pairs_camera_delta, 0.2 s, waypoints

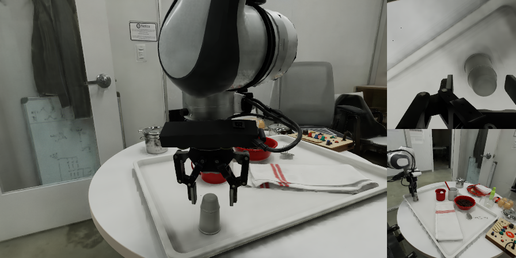R 37 137 424, 6 97 25, -98 1 20, 65. Camera 310, -3 -97 -26

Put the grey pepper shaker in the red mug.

position x=-8 y=+2 z=+4 rotation rx=+0.0 ry=-0.5 rz=+1.9 grip=-40
